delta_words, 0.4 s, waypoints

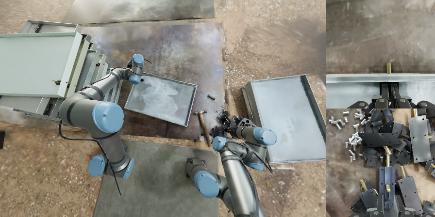R 438 763 -13, 3 100 8, 86 2 -51, 17. L -303 816 490, -34 93 11, 30 0 96, 8. Camera 836, -6 98 21, 100 6 0

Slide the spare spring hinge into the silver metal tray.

R right 0 tipaway 0 close 1 L left 3 up 2 away 2 tipaway 0 close 8
